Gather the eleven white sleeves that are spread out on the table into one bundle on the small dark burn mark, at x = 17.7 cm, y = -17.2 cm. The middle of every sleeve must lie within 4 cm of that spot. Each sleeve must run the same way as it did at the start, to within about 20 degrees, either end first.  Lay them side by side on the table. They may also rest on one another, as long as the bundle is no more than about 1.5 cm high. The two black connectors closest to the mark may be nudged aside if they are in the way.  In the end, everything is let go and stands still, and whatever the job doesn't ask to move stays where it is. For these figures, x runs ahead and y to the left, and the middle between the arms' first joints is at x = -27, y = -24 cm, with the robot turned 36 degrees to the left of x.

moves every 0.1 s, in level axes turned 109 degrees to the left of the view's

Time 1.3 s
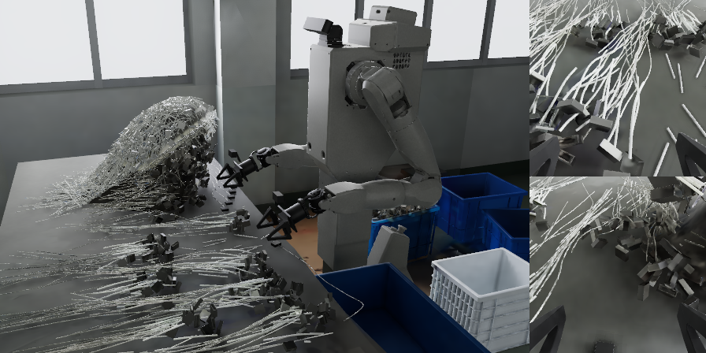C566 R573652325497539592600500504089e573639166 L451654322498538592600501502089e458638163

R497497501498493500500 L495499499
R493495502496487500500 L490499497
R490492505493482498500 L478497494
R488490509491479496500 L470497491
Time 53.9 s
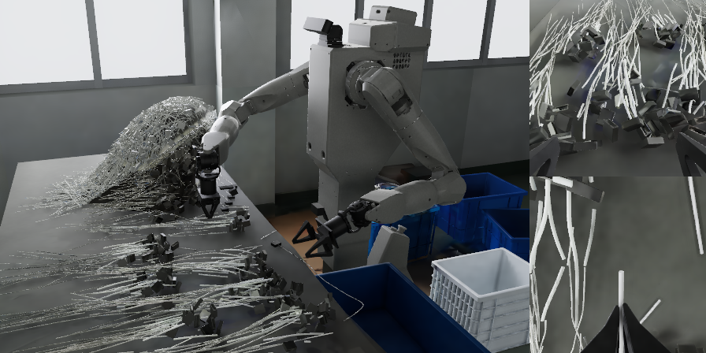C566 R509659351500600501400500507003e602594297 L403646310498538593600502501089e437632156

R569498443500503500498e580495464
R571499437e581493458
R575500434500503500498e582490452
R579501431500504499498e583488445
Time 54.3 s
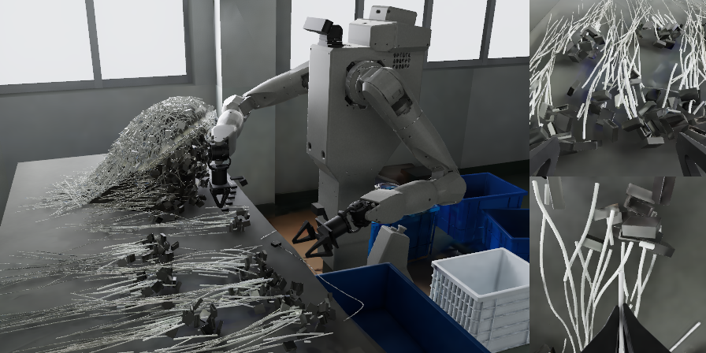C566 R526659336499600500400499509003e622593287 L403646310498538593600502501089e437632156

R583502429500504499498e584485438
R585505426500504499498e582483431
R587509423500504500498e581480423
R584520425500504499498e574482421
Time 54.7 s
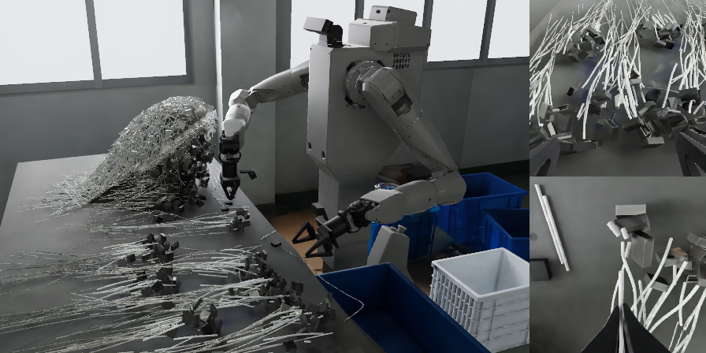C566 R544660321499600501401499512003e640590273 L403646310498538593600502501089e437632156

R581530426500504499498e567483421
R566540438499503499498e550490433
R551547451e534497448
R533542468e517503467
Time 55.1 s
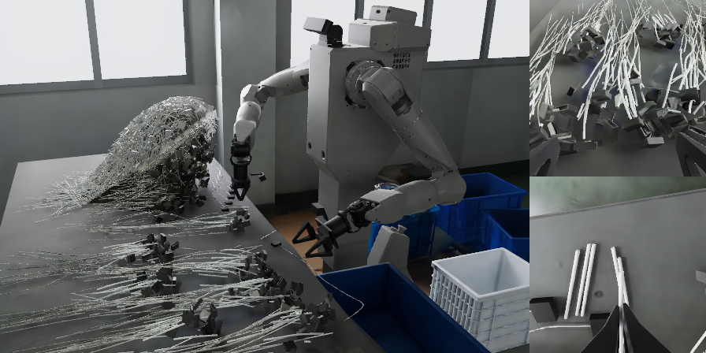C566 R563673304500600500401500515003e654588256 L403646310498538593600502501089e437632156

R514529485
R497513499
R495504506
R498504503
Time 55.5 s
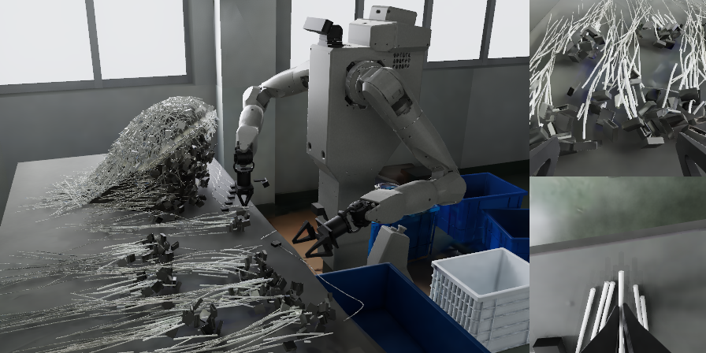C566 R564679301500600499401500515003e654590253 L403646310498538593600502501089e437632156

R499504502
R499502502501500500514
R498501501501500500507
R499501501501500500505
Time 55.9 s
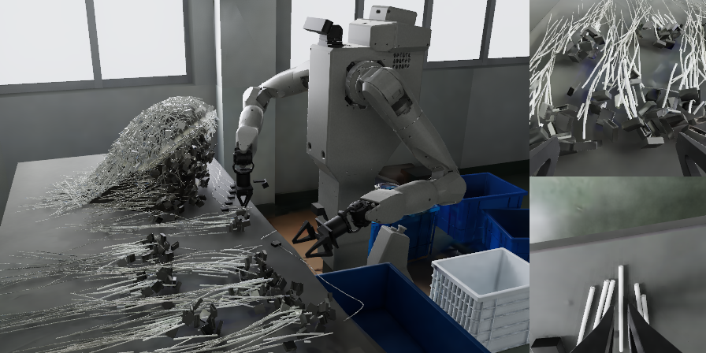C566 R564680302500600499401501515010e654590253 L403646310498538593600502501089e437632156

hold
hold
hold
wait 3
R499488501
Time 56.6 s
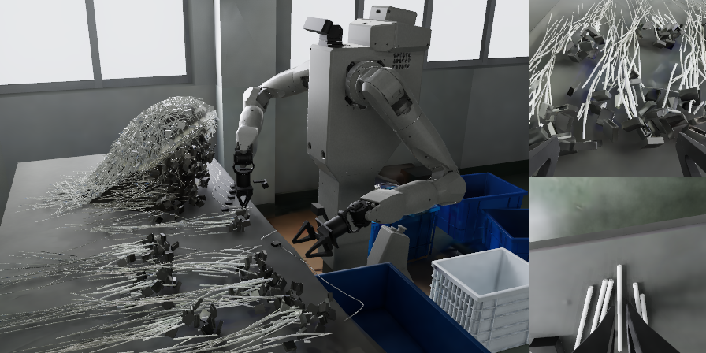C566 R564680302501600500401501515009e654590254 L403646310498538593600502501089e437632156

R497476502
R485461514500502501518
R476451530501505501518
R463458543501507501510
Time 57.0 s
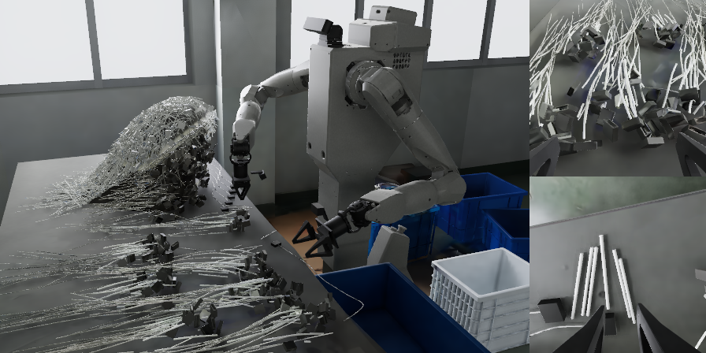C566 R559666308501600499402501520026e651589259 L403646310498538593600502501089e437632156

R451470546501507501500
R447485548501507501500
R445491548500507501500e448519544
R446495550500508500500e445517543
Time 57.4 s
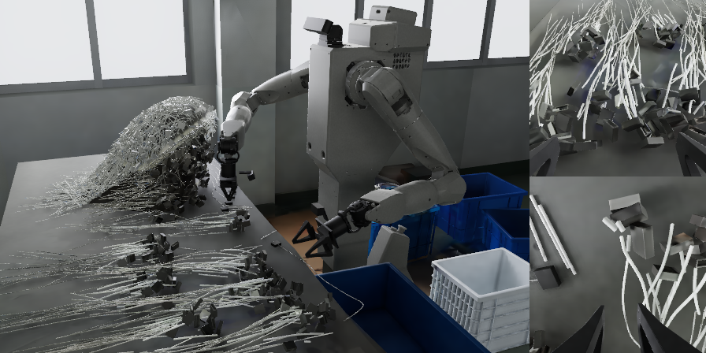C566 R541660326500600500405500530026e636593275 L403646310498538593600502501089e437632156

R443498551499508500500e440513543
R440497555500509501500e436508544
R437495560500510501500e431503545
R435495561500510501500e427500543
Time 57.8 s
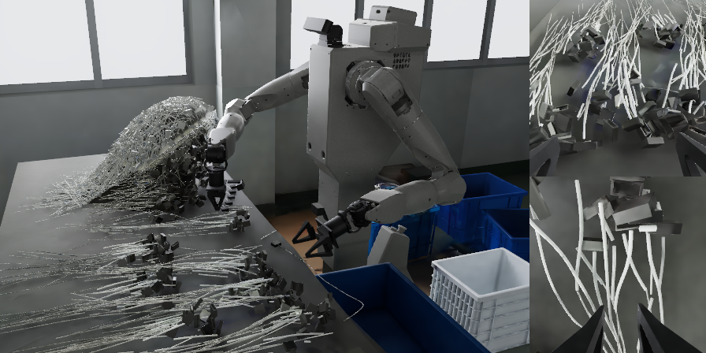C566 R525661342500600500408500539026e617597287 L403646310498538593600502501089e437632156

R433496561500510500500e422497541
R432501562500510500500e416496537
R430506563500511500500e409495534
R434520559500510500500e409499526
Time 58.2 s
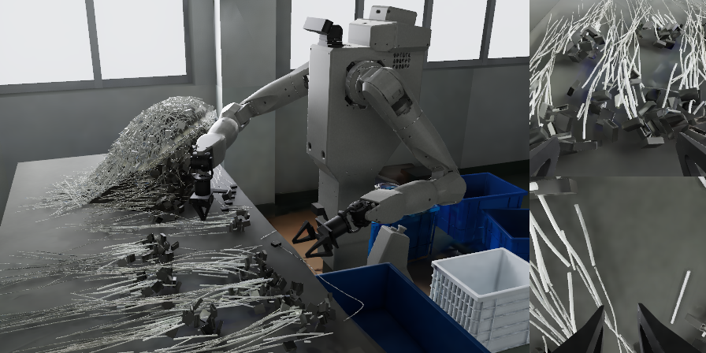C566 R509662359500600500413500549026e597597297 L403646310498538593600502501089e437632156

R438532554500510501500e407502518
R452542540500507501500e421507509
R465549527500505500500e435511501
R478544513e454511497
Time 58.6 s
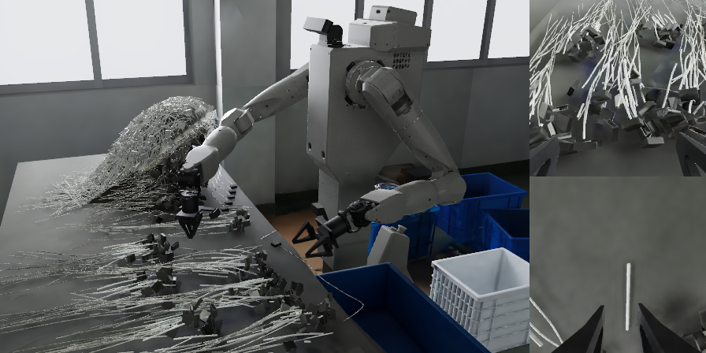C566 R495673372499600501417498556026e577598300 L403646310498538593600502501089e437632156

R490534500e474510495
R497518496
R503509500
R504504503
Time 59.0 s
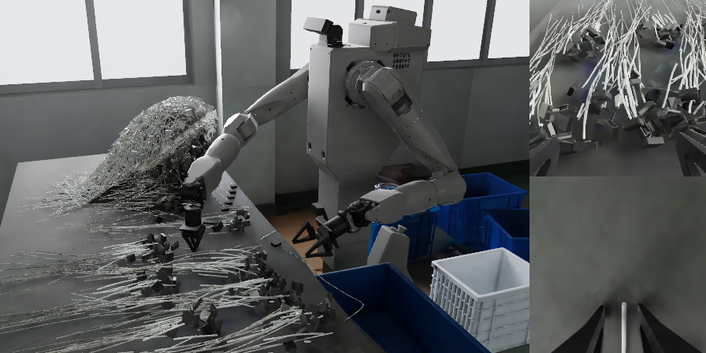C566 R493682370500600500417500555026e570601299 L403646310498538593600502501089e437632156

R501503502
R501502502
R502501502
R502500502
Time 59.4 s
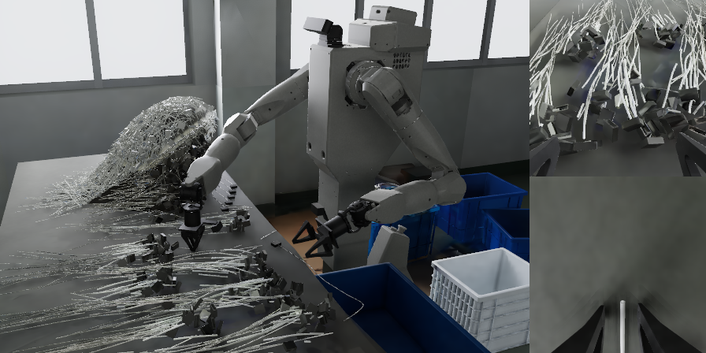C566 R493682371500600500417500555026e570601299 L403646310498538593600502501089e437632156

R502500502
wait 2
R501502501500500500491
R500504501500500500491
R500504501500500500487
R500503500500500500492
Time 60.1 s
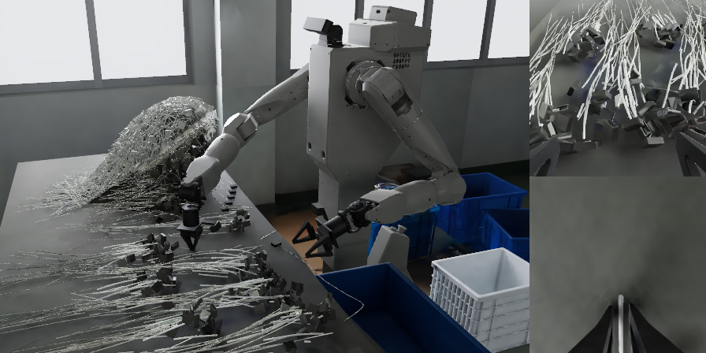C566 R494682372499600500417499556010e570601299 L403646310498538593600502501089e437632156

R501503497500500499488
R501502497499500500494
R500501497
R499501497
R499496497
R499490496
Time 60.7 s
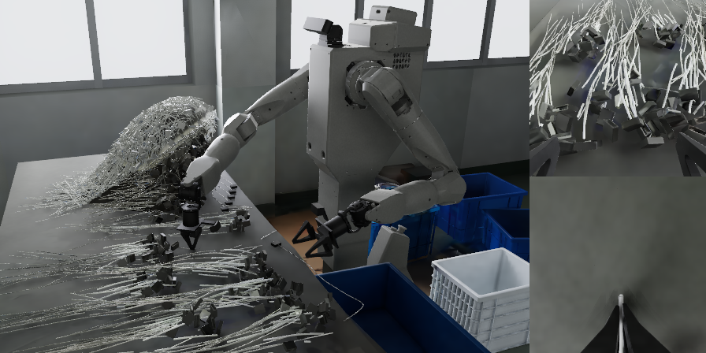C566 R494681372500600500417500555003e570601299 L403646310498538593600502501089e437632156

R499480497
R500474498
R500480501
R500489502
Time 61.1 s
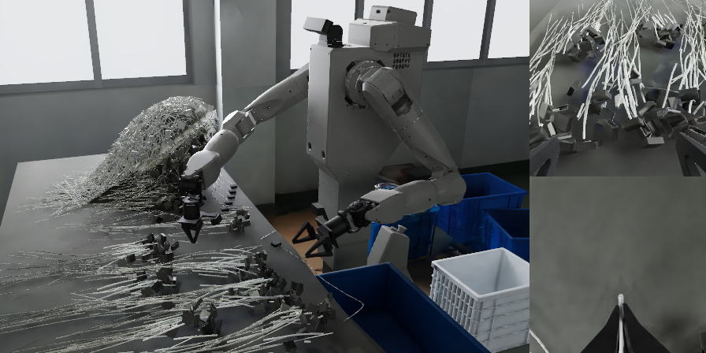C566 R494674372500600501416499555003e573599300 L403646310498538593600502501089e437632156

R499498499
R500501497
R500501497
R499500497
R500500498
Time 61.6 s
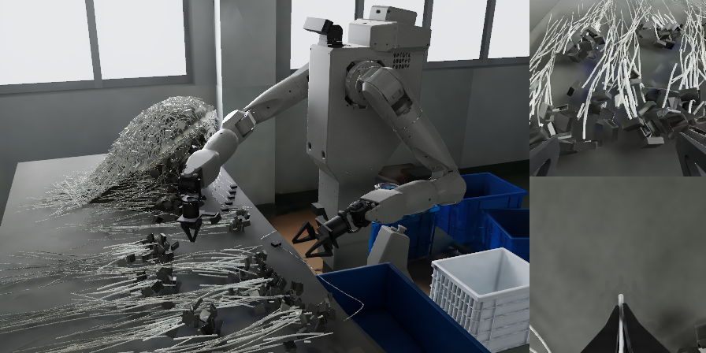C566 R494674372499600500416499555003e573599300 L403646310498538593600502501089e437632156

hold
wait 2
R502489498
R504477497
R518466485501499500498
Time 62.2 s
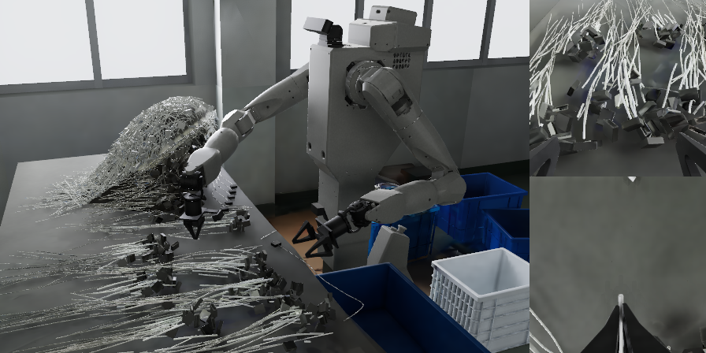C566 R495670368500600499416501555003e577598300 L403646310498538593600502501089e437632156

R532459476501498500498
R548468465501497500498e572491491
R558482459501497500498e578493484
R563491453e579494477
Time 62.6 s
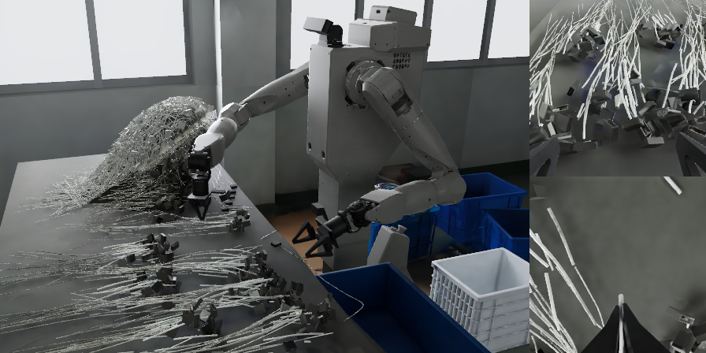C566 R507659359499600501415499552003e597595298 L403646310498538593600502501089e437632156

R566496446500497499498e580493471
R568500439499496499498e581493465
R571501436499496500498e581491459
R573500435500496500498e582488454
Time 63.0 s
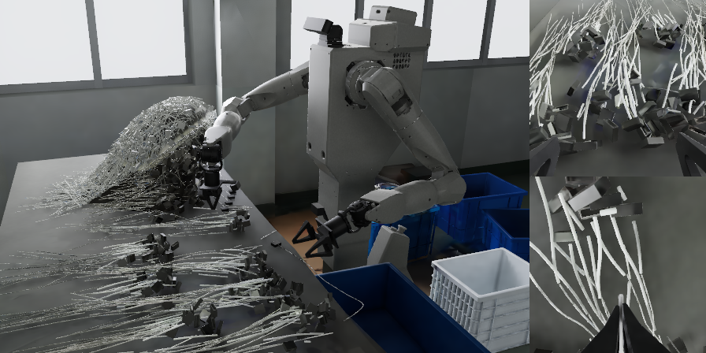C566 R524658343500600500413499549003e618594289 L403646310498538593600502501089e437632156

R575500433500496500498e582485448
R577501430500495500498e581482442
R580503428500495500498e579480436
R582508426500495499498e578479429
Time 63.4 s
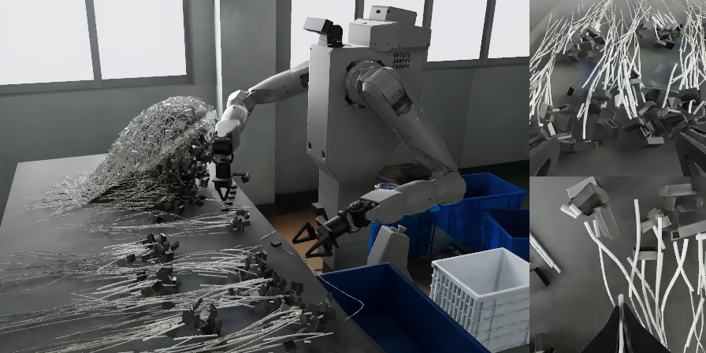C566 R542659328499600500411499546003e637590277 L403646310498538593600502501089e437632156

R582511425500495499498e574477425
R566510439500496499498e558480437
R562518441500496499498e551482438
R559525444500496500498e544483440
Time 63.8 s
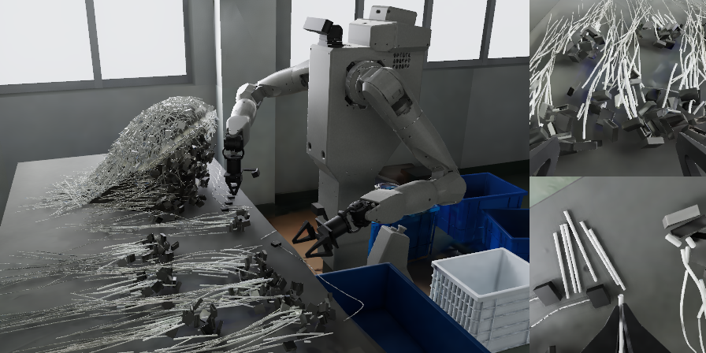C566 R559663312499600501409499542003e652586261 L403646310498538593600502501089e437632156

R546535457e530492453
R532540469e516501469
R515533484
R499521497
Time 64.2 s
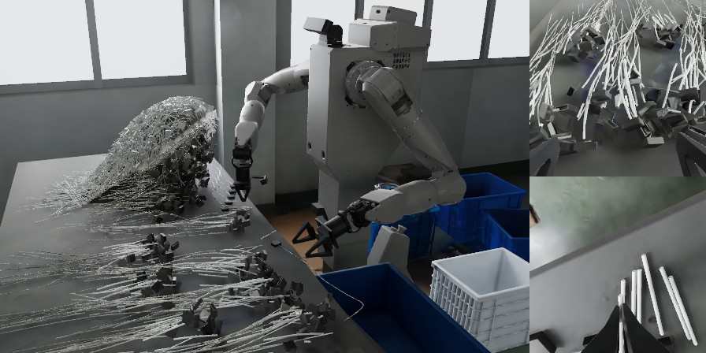C566 R571677300500600499409501541003e658585249 L403646310498538593600502501089e437632156

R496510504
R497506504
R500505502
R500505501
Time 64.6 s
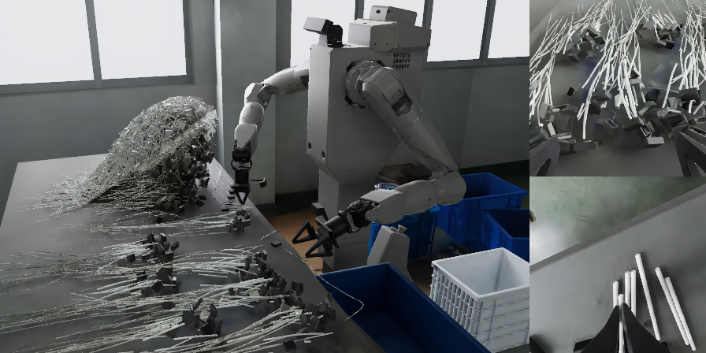C566 R570679302500600500409500541003e658586250 L403646310498538593600502501089e437632156

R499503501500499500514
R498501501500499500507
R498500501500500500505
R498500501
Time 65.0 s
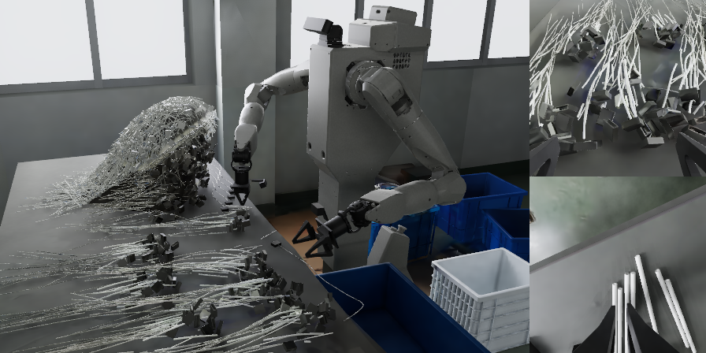C566 R570679302500600500409500541009e657587250 L403646310498538593600502501089e437632156

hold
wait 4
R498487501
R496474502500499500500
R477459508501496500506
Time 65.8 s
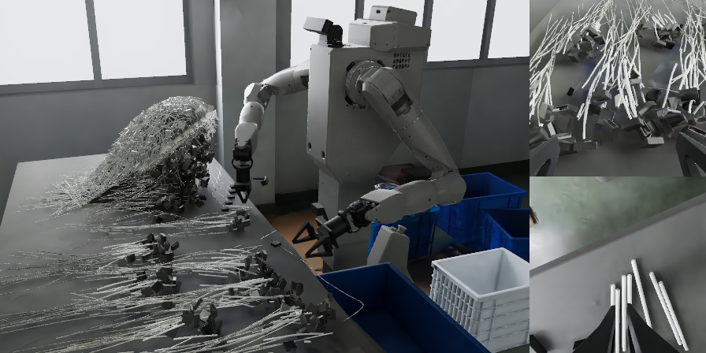C566 R568675301501600498408502540010e656587252 L403646310498538593600502501089e437632156

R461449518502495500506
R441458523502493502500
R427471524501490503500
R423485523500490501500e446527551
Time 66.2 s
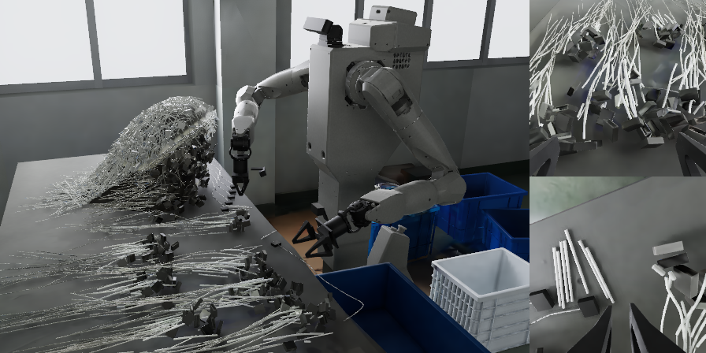C566 R549660310500600501405500532014e647589265 L403646310498538593600502501089e437632156

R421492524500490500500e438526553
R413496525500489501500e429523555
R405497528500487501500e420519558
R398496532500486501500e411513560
